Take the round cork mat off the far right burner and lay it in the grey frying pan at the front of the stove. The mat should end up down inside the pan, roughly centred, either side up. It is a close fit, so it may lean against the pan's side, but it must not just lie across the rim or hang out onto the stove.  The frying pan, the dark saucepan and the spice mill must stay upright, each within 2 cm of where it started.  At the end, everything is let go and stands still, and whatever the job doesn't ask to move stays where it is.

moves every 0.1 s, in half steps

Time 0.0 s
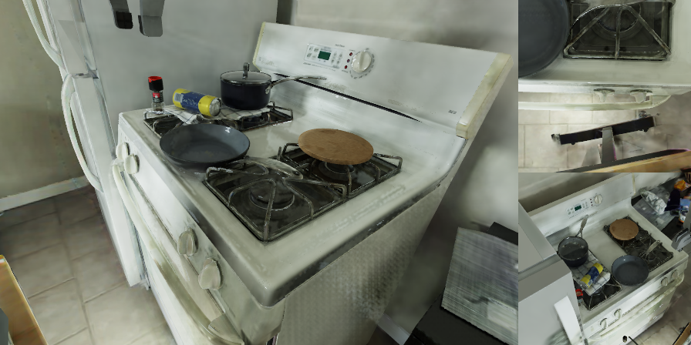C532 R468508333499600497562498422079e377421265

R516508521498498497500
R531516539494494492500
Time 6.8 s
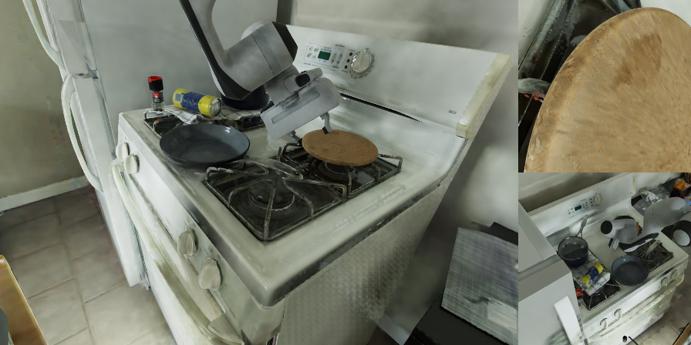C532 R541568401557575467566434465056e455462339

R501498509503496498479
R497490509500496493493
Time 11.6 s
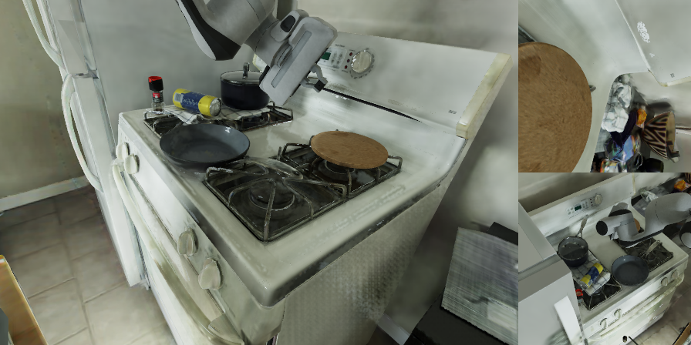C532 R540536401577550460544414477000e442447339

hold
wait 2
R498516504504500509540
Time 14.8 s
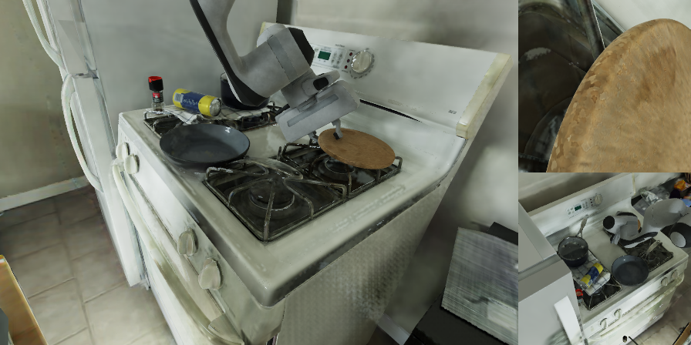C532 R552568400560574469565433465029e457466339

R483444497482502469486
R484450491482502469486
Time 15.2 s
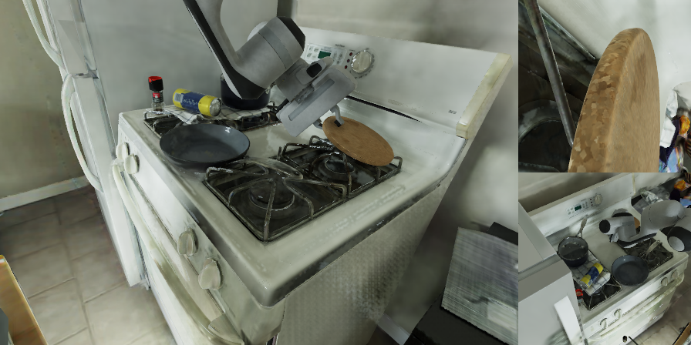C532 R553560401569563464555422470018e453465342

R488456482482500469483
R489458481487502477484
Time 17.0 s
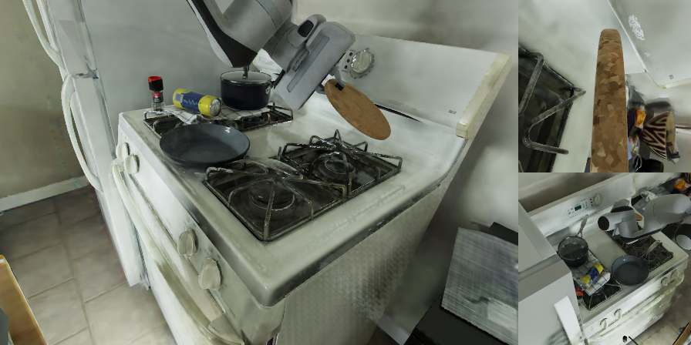C532 R549537398576550459544414476011e444451340

R497498495
hold
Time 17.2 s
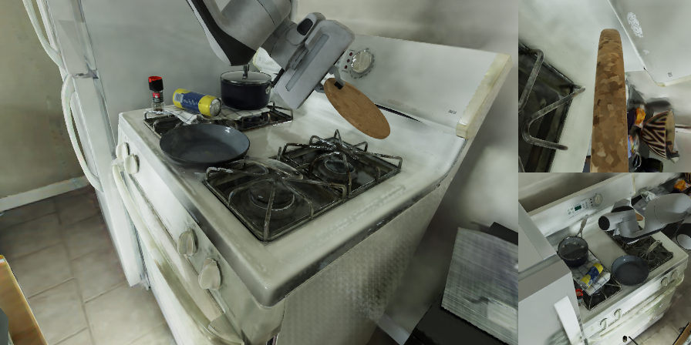C532 R548537398576550459544414476011e443450340

R503504501
R504504502
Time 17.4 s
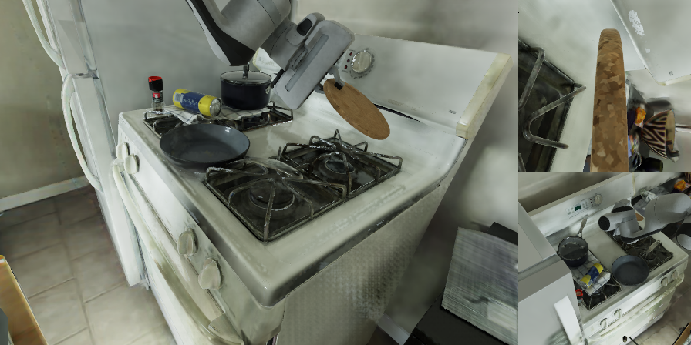C532 R548537397576550459544414476011e443450340

R505502504
R505502504
R505502504
R505502504
R505502504
R505502504
R505502504
R505502504
R505502504
R505502504
R505502504
R504504502
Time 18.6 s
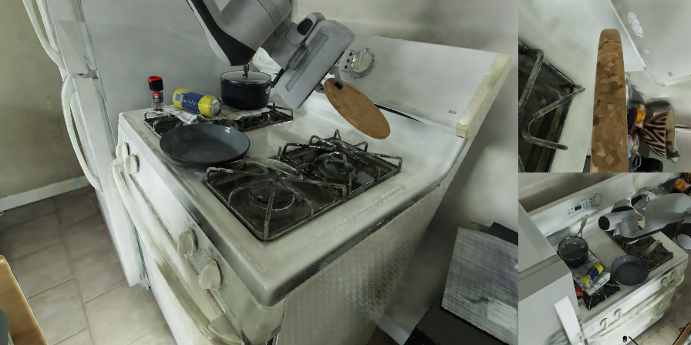C532 R548537398576550459544414476011e443450340

R503504501
hold
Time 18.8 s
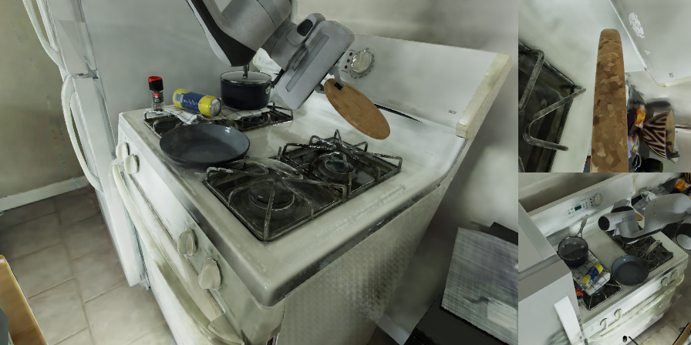C532 R549537398576550459544414476011e444451340

hold
hold
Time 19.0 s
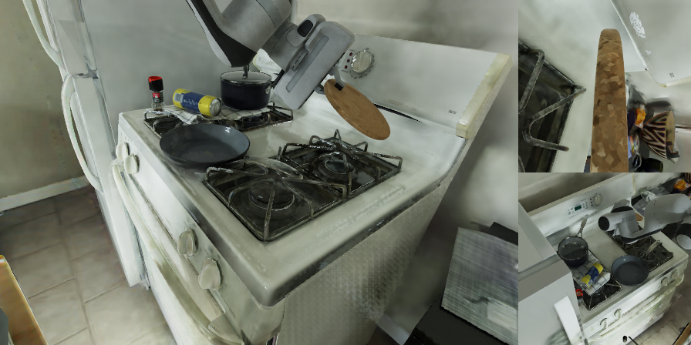C532 R549538398576550459544414476011e444451340

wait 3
R473492499500494500490
R445486496500490500490
R416480493500484500490
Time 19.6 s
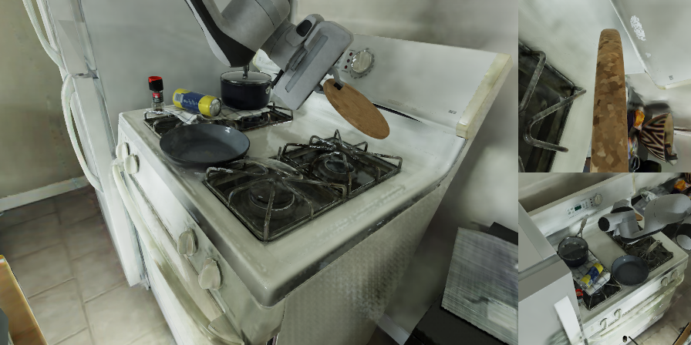C532 R547537398577550460545413478011e443450340

R391474488502482499490
R379470480504482499490
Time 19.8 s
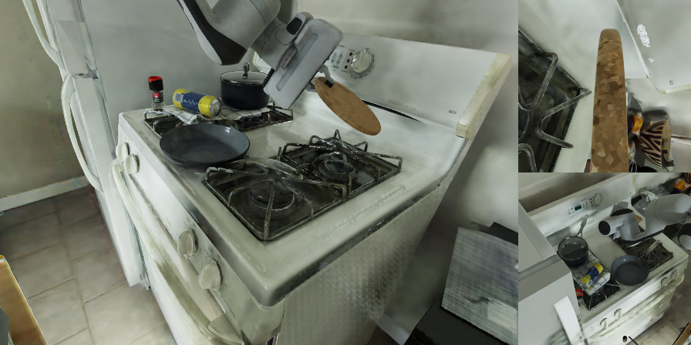C532 R543537399579549462545413481011e441448340

R397472475506486501490
R396474471506486501490
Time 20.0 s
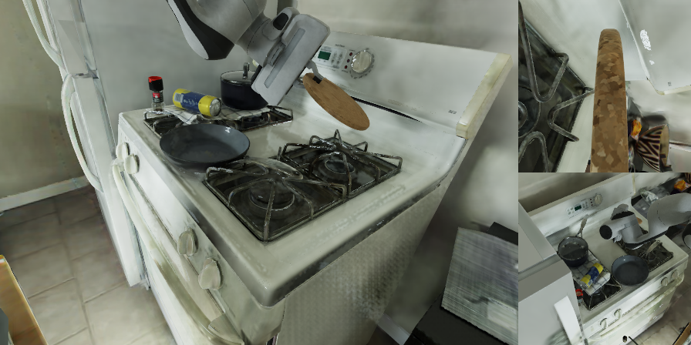C532 R535535400580549466546413484011e437442338

R392476468507486500490
R384478469507484500490
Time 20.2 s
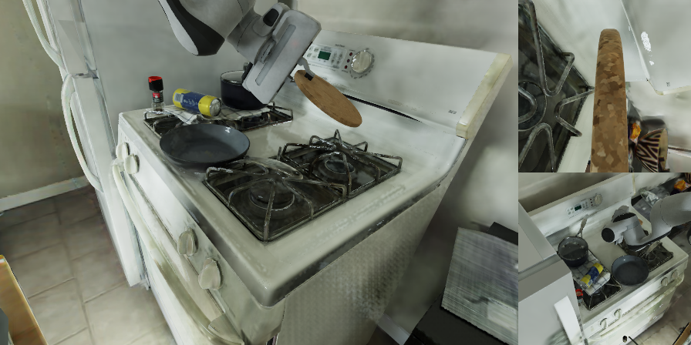C532 R530534399582548469546413486011e434439335

R401482470508488502490
R396482471507488503490
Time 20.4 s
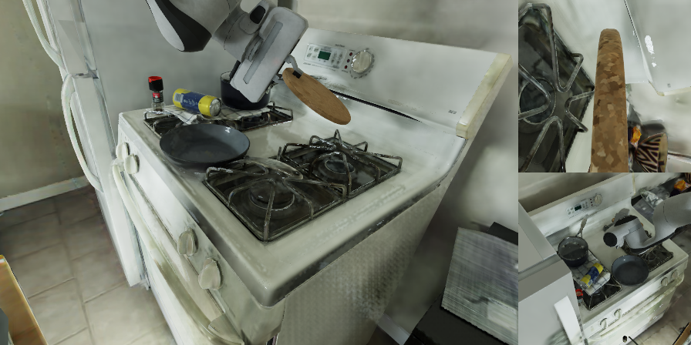C532 R524533399583549472547413487011e431435333

R394482470507486503490
R385482468507484500490
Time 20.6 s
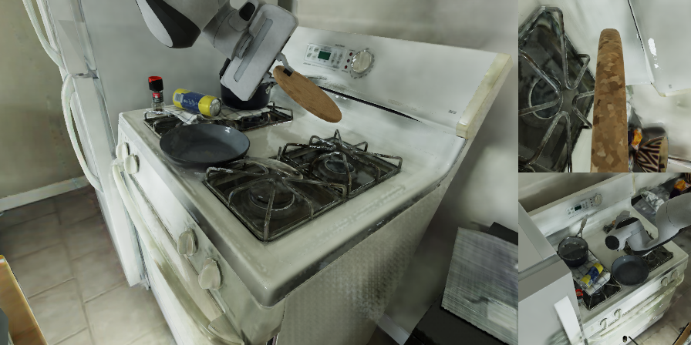C532 R518532398583549474548413489011e428433331

R402484472507488500490
R398484469507486500490
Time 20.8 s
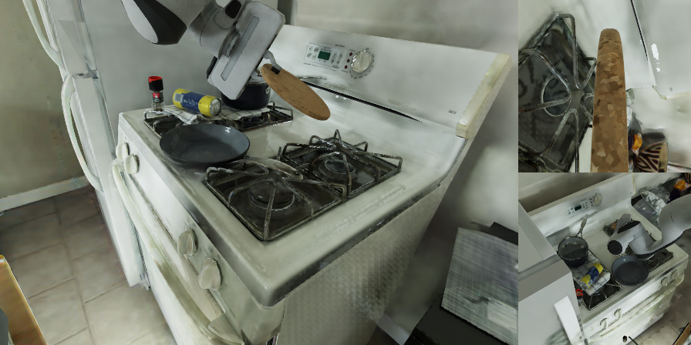C532 R512531398584549478548413491011e426430329

R395486469507486500490
R387486467507484500490
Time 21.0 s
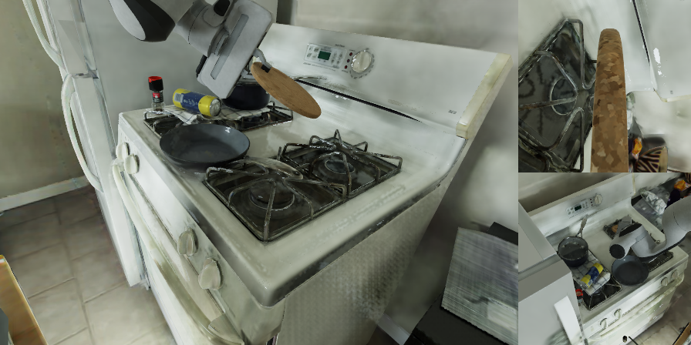C532 R508531398585549480548413492011e424428327

R405488469507488500490
R402488469507488500490
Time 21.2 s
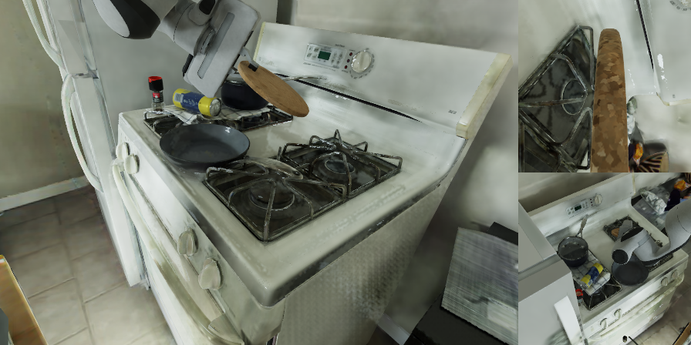C532 R500530397585549484549413494011e421426324

R400490468507486500490
R390492465507484500490
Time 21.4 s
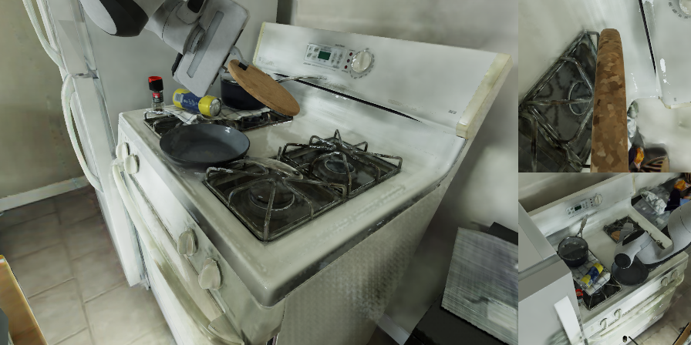C532 R494530397586550487550413496011e419424322

R409492467507488500490
R406496467506488498490
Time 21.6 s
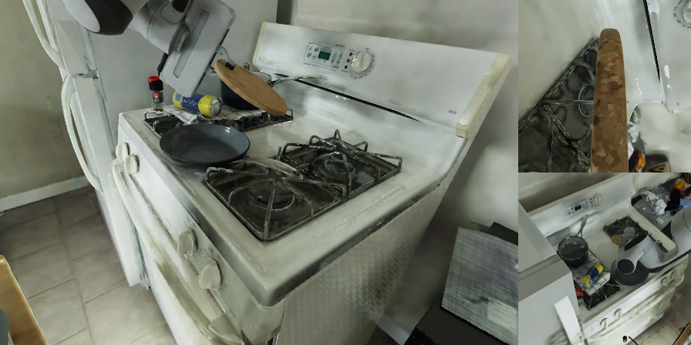C532 R488530396586550491550414497011e417423320

R403500466506488498490
R393504466506486498490
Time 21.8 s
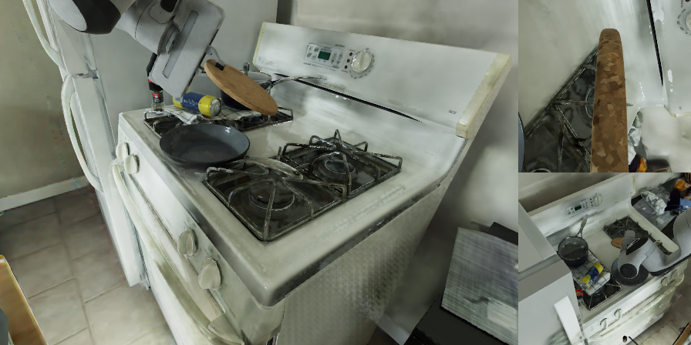C532 R482531396586551494551414499011e415422318

R413502467506488498490
R417514466505488497490
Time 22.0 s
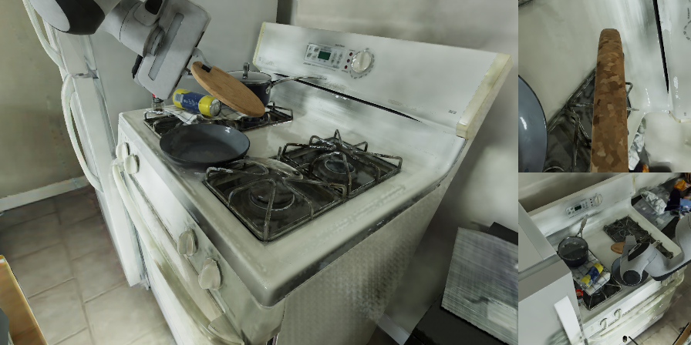C532 R476532396586551497551414501011e414421317

R421526464505490497490
R415542466505488497490
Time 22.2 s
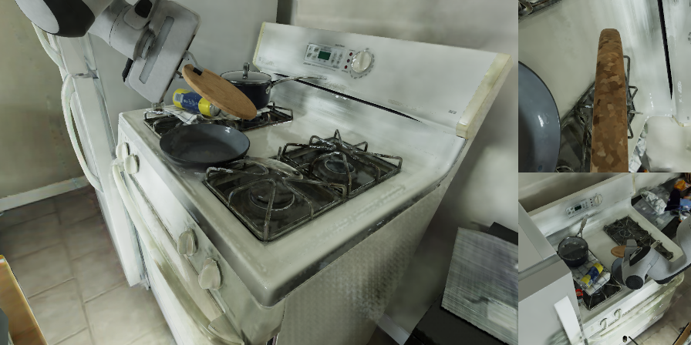C532 R471535395586551500551414502011e413420317

R431532469505492497490
R448548472505496497490
